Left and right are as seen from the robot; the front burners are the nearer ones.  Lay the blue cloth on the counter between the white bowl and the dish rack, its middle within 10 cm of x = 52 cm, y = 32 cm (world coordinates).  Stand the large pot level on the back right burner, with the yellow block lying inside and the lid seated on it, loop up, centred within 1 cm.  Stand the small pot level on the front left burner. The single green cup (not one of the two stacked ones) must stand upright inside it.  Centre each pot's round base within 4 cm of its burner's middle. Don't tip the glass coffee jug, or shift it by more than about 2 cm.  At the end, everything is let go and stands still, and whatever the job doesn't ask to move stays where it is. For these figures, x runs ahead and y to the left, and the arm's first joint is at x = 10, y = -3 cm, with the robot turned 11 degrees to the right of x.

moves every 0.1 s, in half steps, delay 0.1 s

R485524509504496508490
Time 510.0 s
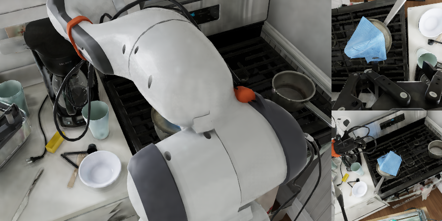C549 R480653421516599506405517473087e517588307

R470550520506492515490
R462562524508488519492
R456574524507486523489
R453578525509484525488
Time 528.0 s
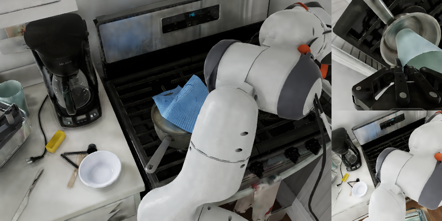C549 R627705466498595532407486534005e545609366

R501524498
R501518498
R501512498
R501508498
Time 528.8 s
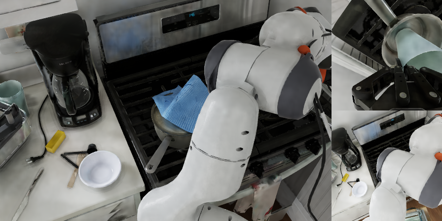C549 R628708466499594533407487534005e545610367

R496496499
R496494499
R497494498
R497496498
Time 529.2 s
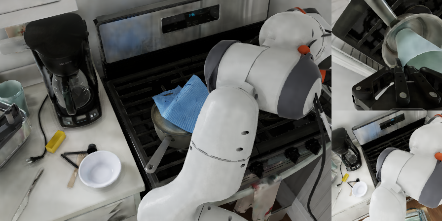C549 R628708466499594533407488534005e545610367

R497498498
hold
hold
hold
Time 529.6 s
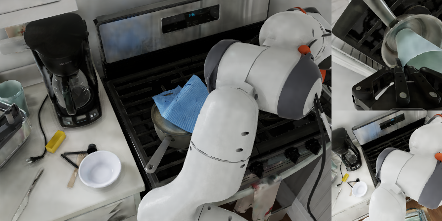C549 R627708466499594533407487534005e545609366

hold
R502500501498500499530
R502500501498500499530
R502500501498500499528
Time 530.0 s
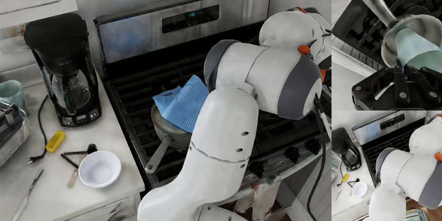C549 R627708466499594533407487533011e545609366

R502500501498500499519
R502500501498500499509
hold
hold
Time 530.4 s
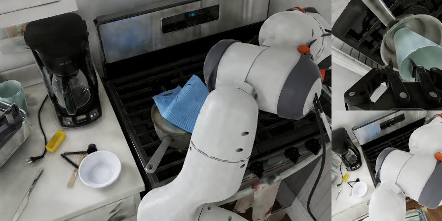C549 R627708466499594533407487533035e545609366

R504500498
R504500498
R504500498
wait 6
R502462494
R501422488
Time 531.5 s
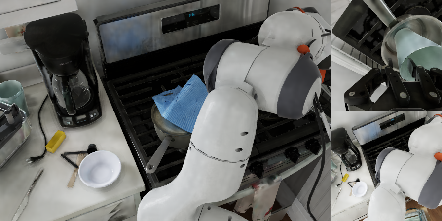C549 R627708466500595533406488533035e544609366

R474386475502504501500
R445364463502504501500
R416388458503508500508
R394424454503510500508
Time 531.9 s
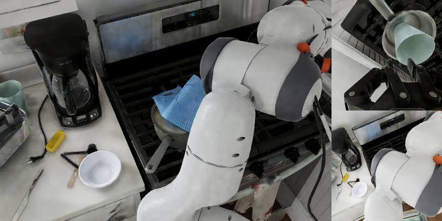C549 R627693464503594533407491535036e542604361

R384458451503512500507
R403484458503510500500
R406490458501510498506
R407488456502510497506
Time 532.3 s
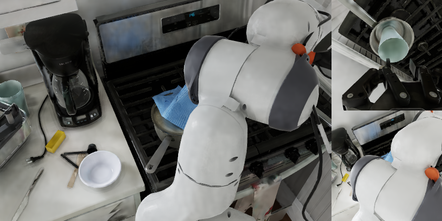C549 R614683461506594534408492540043e534596350

R403482456502512497505
R414482461504510498500
R411480462506510499505
R408478462505510496506
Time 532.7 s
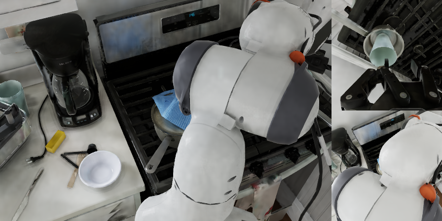C549 R603681457511594533411495545049e530591340

R399478460505510496505
R410482466504508498500
R408480465504508498506
R410478463505508496506
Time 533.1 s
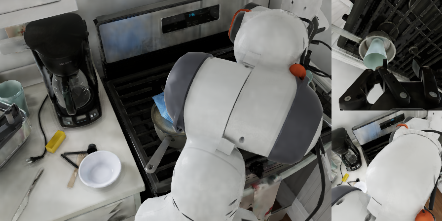C549 R591677453515593533413496549055e527589330

R402476463505510496505
R416482468505508496500
R416482465505510496509
R415484463504512495509
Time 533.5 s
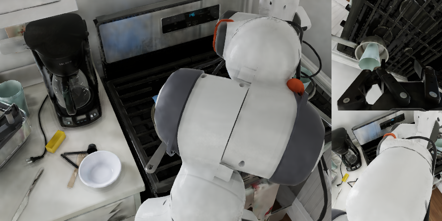C549 R579674450519592534415498553061e524588321

R408486459502514494507
R424490461502510494500
R423492456501508496500
R423494453500508497500
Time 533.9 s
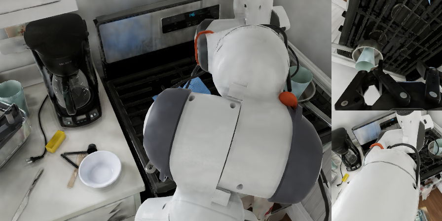C549 R566671448523591535418498557070e521588313

R417494451498508496500
R430496456498506496500
R427498457498504496500
R426502455
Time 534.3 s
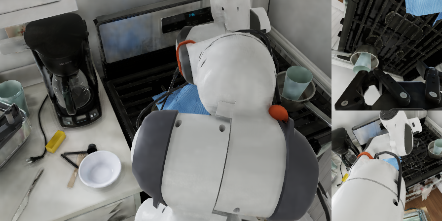C549 R554669444525590535420499560069e518588306

R417504454
R431504459
R426508458
R422510457
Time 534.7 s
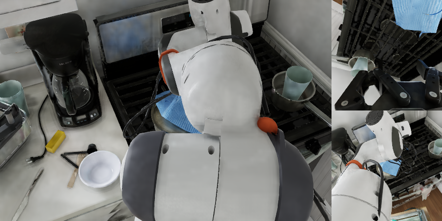C549 R543669441526590535420499560069e515589301

R415514457
R422512460
R431512462
R443512466
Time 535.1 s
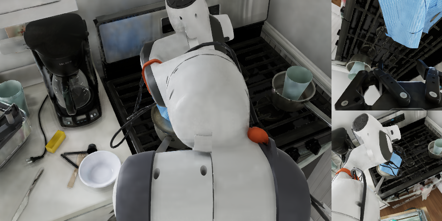C549 R532669437526590535420500560069e514590297

R450514469
R456514471
R461514472
R467512474495502504500
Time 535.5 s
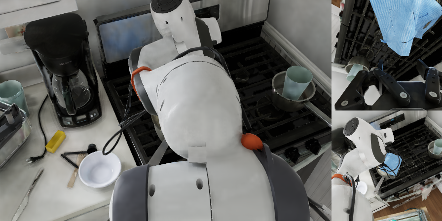C549 R525670435527589536420500560069e513591294

R468512476495502504500
R470512477495502504500
R471512478
R471512478
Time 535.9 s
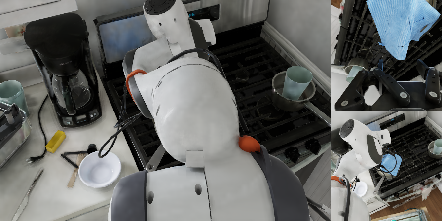C549 R522670434527589536420500560069e513591293

R476512479
R482512481
R486512482
R488512483
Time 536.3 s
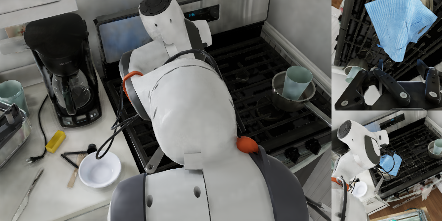C549 R520670433527589536420500560069e513592293

R488512483
R488510483
R491508485
R495504491
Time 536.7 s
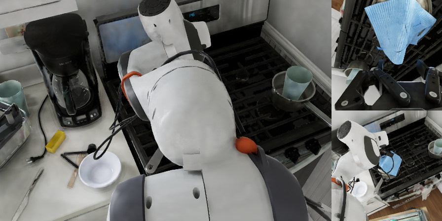C549 R519671432526590534421500561069e513592292

R501502496
hold
R504500501
R504500501
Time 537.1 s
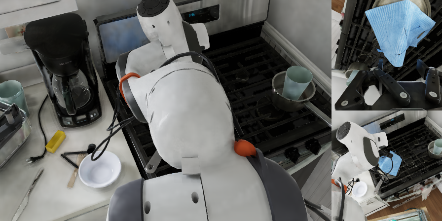C549 R518671431526591534421500561069e512592292

R504500501
R503500502
R503500502
hold
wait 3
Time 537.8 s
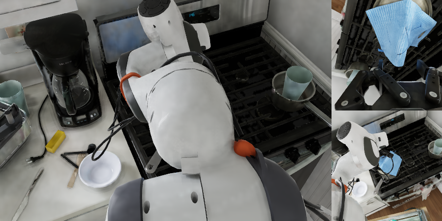C549 R519672431526591533421500561069e512592292

hold
R499528512500508500496
R499556522500518500500
R496560525502520501500
R503576532502516501500
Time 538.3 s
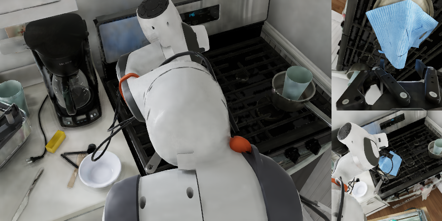C549 R519674431527591532423501563065e511591294

R512582540503512500500
R518572536504508498500
R519568535504506498500
R516564532
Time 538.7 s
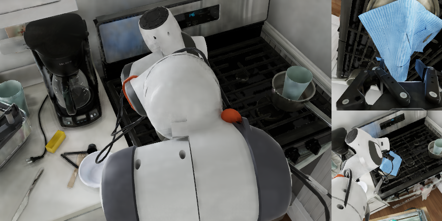C549 R520685435528591530426501567065e510589302

R510544526
R504528518
R500512513
R499504512
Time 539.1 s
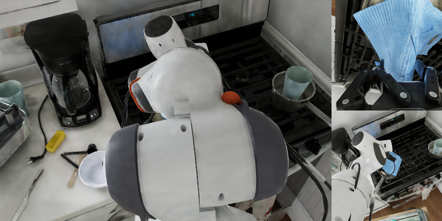C549 R522692437528591529426501568065e510588308

R497500510
R500500510
R498502509504502498460
R498504506501502498460
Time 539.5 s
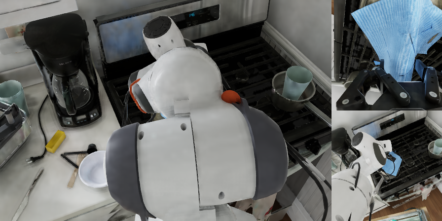C549 R522691438529591530427501568065e510588308

R498504503500500500460
R499502502500500500460
R500500500499500502460
R501500498500500500460
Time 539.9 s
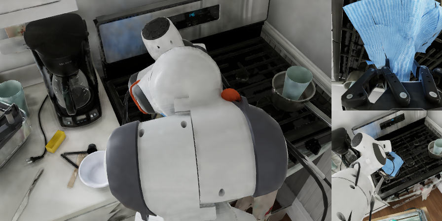C549 R521692438529590531427500568046e510588309

R501500498500500500460
R501500498500500500460
hold
hold
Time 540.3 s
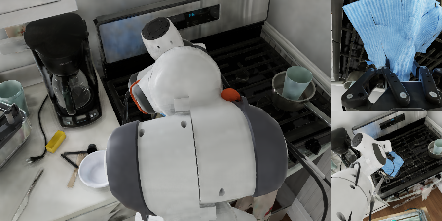C549 R521692438529590531427500568045e510588309

hold
hold
R500478497
R500454497
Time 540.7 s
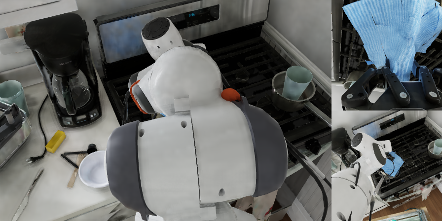C549 R522692438529590531427500568045e510588309

R498416493
R496384489
R492358484
R487344480
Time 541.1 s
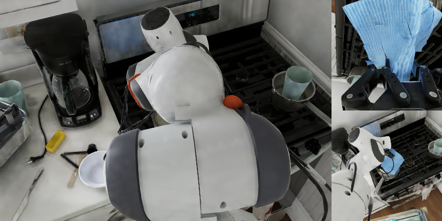C549 R523682439531590532428500569045e510589305

R486386482496496502490
R484432485495494504490
R486474489494494505490
R486496492494496505490
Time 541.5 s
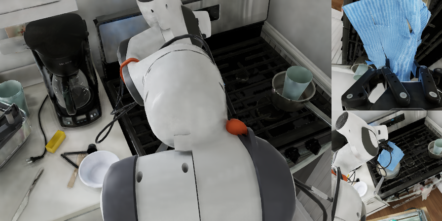C549 R523666438532589533428500570045e510590298

R488500493494496505490
R486498495494496505490
R488496496496496505490
R491496498
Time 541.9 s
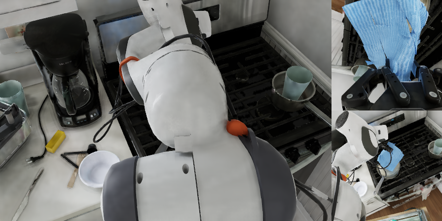C549 R522666437530590531428500569045e510590298

R496496499
hold
hold
hold
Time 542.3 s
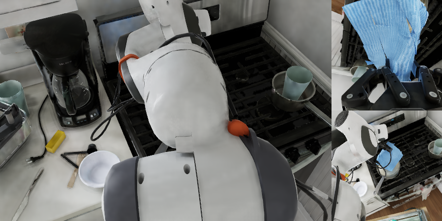C549 R521666437529591531427500568045e511590297

hold
R473500489500490500490
R445500480500480500490
R431500475501476498490
R421500465501474498490
R420502456504472498490
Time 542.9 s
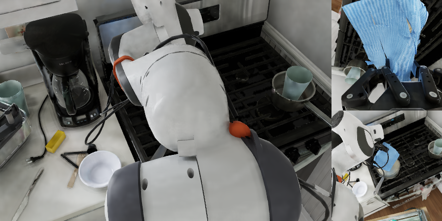C549 R513665436526591533421500561045e512591296

R415504453504468498490
R436504458504474498490
R435506460504474498490
R434508462504474498490
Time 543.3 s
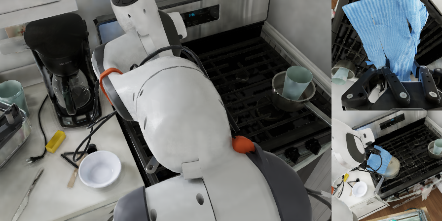C549 R502665431521591536414500550045e514592292

R422510460504470498490
R436508468507476498490
R434512467507476498490
R433516466507474498490
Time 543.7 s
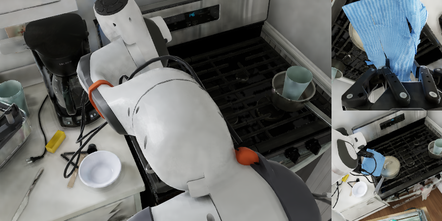C549 R490665426516591538408500538045e516593288

R424520464506472499490
R439520471506478499490
R438524470507478500490
R436528468509476502490
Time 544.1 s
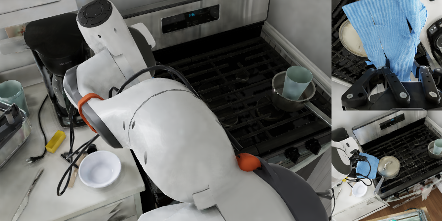C549 R478667421511591540403501525045e519594286

R427534464509474502490
R443528469507480500490
R443534469509480502490
R442538468508480503490
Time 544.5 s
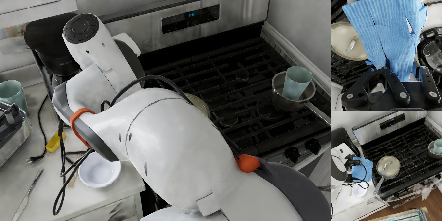C549 R467670416506591542401500513045e521594285

R434544464509478505490
R448538470508484503490
R448544470508484503490
R445548470508484503490
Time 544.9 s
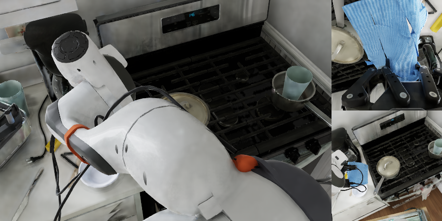C549 R458675411500590544400498503045e522595285

R434556467506482505490
R445550473506486505490
R444552472506486505490
R440554469505486506490
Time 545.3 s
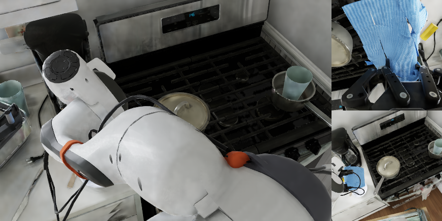C549 R449681406495589545400497493045e522594286

R431558465505484506490
R445550470504490505490
R443552469505490506490
R440554469505488506490
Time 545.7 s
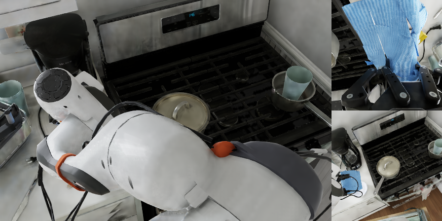C549 R440687402490588545401496485045e521593289

R431560465505486506490
R445552470504488505490
R444554472505486506490
R441556472505482506490
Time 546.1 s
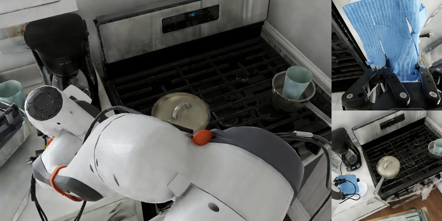C549 R430693396484588545403495477045e517591293

R436562468507480508490
R450554477505484506490
R450556477504488505490
R445558476504488505490
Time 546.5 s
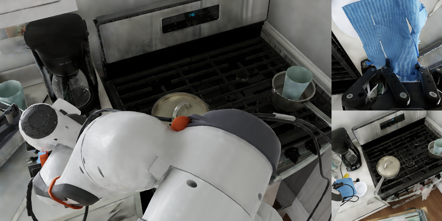C549 R422699392478587545406493467045e514590297

R435562473505488504490
R444552477502492504490
R440552479501496506490
R436554478
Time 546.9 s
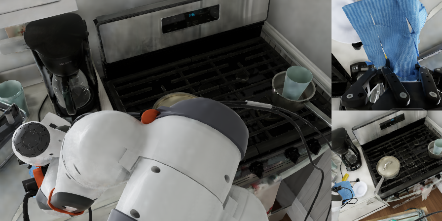C549 R413708387475586545408494461045e504590302

R433560476
R443552479
R452548481
R459542484
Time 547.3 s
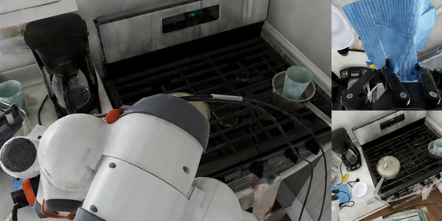C549 R404715384474585545408493460045e494592304

R465540486
R473536489
R480532493
R486528495
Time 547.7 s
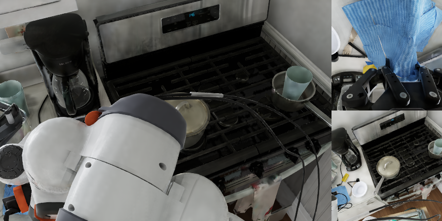C549 R399719381473586544409492460045e488593306

R488526496
R491526495
R491526495
R492528497
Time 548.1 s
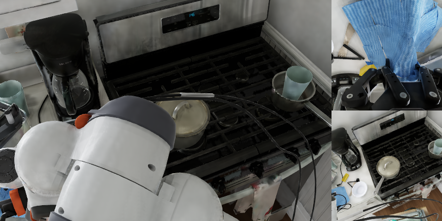C549 R396721380473586544409492460045e485595306

R496524499
R500522500
R503518502
R504516501
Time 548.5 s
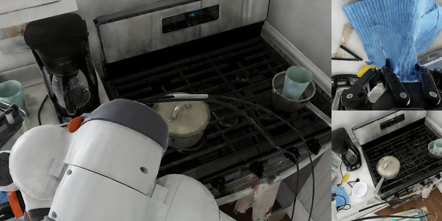C549 R395722380473586544409492460045e483596305

R506516502
R504516501
R507516500
R507512500
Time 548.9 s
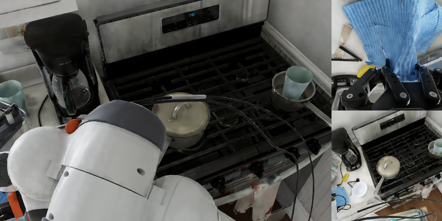C549 R394723380473585545409491461045e482596305

R507508498
R505504496
R504502498
hold
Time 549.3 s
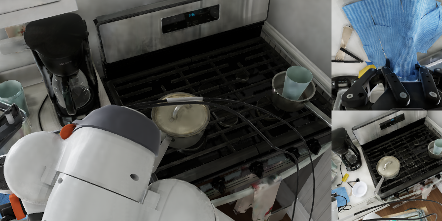C549 R395724380473585545408491461045e481597304

hold
hold
R500498497498498499530
R500498500498500499530
